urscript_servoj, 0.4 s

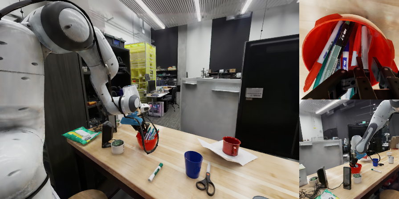R joints -19 8 21 -138 -22 159 14, 556 23 81, 24 -8 -97, -11 99 -11, 21. Camera -33 -427 473, 82 54 -21, 55 -84 -2
servoj([-0.3337, 0.1394, 0.3671, -2.4012, -0.3894, 2.7722, 0.2372])
rq_move(194)

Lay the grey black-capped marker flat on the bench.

servoj([-0.3283, 0.1890, 0.3512, -2.3855, -0.4377, 2.8213, 0.2731])
rq_move(192)
